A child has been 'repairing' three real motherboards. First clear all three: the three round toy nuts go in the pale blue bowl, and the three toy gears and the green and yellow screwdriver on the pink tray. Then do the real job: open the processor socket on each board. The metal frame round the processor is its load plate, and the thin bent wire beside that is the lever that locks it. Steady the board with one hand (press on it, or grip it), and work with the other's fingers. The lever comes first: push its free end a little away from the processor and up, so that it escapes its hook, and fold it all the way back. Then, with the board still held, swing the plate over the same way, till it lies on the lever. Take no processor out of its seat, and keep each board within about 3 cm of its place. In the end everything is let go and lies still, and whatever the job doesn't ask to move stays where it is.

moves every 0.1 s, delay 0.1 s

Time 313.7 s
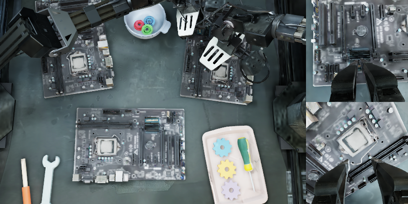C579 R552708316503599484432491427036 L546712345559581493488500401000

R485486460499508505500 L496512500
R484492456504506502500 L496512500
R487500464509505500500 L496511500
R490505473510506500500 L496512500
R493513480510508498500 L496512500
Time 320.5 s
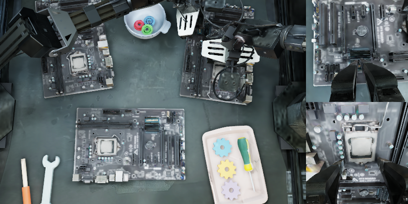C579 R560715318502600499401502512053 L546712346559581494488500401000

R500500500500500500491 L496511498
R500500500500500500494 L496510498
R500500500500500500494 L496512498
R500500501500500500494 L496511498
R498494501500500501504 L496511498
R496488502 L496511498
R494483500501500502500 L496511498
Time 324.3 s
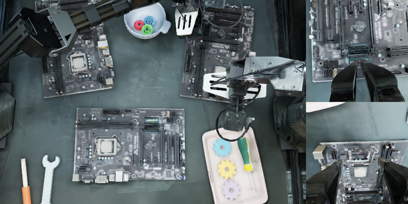C579 R557703293499600500401499512057 L544711345555583492488499401000

L502493500
L501496500
L501497500
L501496500
L501497500
L500498499
hold
L500498500
L500498500
hold
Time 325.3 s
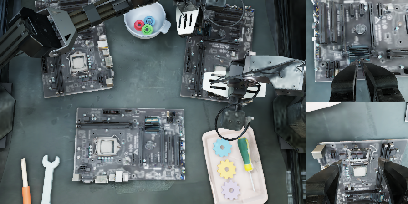C579 R557703293499600500401499512057 L545710345556582493488499401000

hold
R498499497 L500493500
R496497493500501500500 L500488499
R491495484500503500500 L497479496501503500500
R487494476500504500500 L494471493503504500500
R481496465500507500500 L484478478507512503500
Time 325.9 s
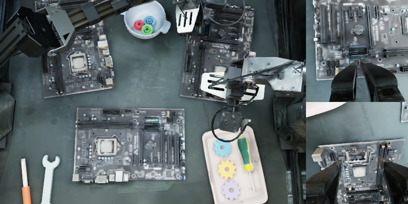C579 R555702291499600500402499517057 L544705345556582492487500401000

R477497458500509500500 L474492466510518506500
R472498450500512500500 L463502445514528509500
R468498446500515500500 L455505432517534511500
R467499443500517500500 L448507426518539512500
R467499442500519500500 L445508424518541512500
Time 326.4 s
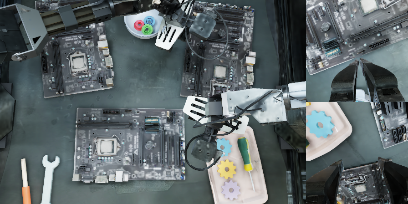C579 R544701272500600500408500539057 L531699327545589491452516414000

R467498442499520501500 L443510426516543512500
R467497442499521501500 L442511427516545513500
R470497447499520501500 L441512429515547514500
R473497452500519501500 L441512428514548514500
R479499460499515501488 L441512429513549514514
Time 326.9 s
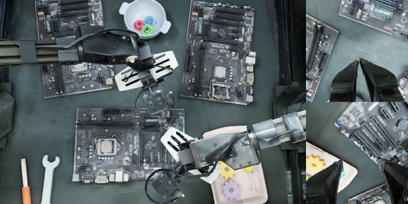C579 R530702249501600501428500569057 L508698294524597491407520470000

R483501468499511501488 L441512430513550514508
R488506478499507502482 L448514440511545513509
R493510485500504502488 L454515449509540512500
R496515490500501502482 L467522467506527510508
R497517492499499502488 L476529481505518508506
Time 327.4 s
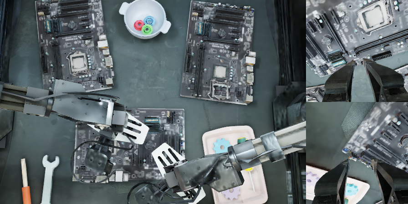C579 R524706240501600501440500580033 L488699266506600497408507539013

R499516495500498502482 L486536493503508506510
R501515496500499501488 L491540498502504505507
R502510496500499501482 L493538501502502506510
R503506497500499501488 L493533501502501506507
R502502497 L492526501502501506500
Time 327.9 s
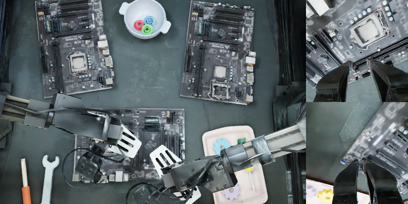C579 R523713239500600501440500580002 L486706263505600499413505548027

R503500497 L492521501502501506500
R502498496 L491519501501501506500
R502498497 L492518501501501505500
R502498497 L492518501501501505500
R502497497 L492517501502501506500
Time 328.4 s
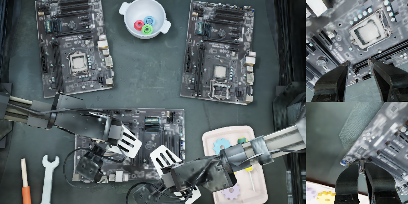C579 R523714239500600501440500580000 L485708263504600499413504548029

R502497497 L493513501501501505500
R501497497 L495508500
R500496498 L498504500
R499496499 L499502500
R500497499
